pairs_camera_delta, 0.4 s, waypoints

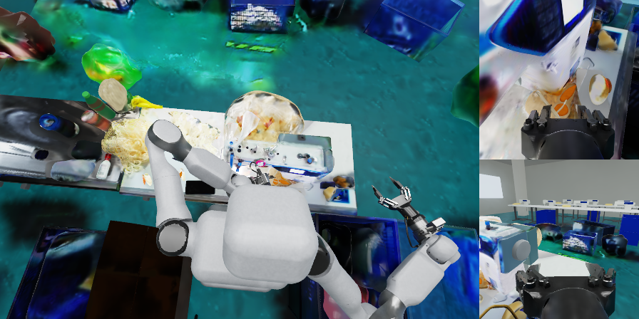R 602 97 965, -39 -76 52, 91 -39 13, 88. L 184 115 1144, 62 1 79, 35 89 -29, 47. Camera 1155, 1 -32 -95

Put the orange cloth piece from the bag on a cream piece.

R: grip=+1 | L: position x=+0 y=+4 z=+7 rotation rx=-0.1 ry=-0.2 rz=+0.0 grip=-1
